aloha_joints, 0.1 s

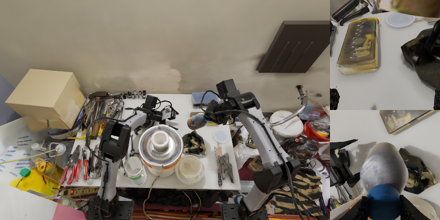R joints 20 101 110 -75 -11 50, 364 -140 596, 32 32 -89, -40 -81 -43, 33. L joints -20 130 93 -16 57 58, 440 1 425, 1 -90 -44, -99 5 -14, 93. Camera -102 35 1326, 56 3 -82, 3 -100 -2
[-0.346, 2.269, 1.620, -0.283, 0.991, 1.009, 0.99, 0.345, 1.759, 1.926, -1.308, -0.193, 0.875, 0.35]

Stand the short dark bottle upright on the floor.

[-0.357, 2.272, 1.622, -0.282, 0.998, 1.014, 1.00, 0.212, 1.626, 1.847, -1.419, -0.047, 0.586, 0.23]
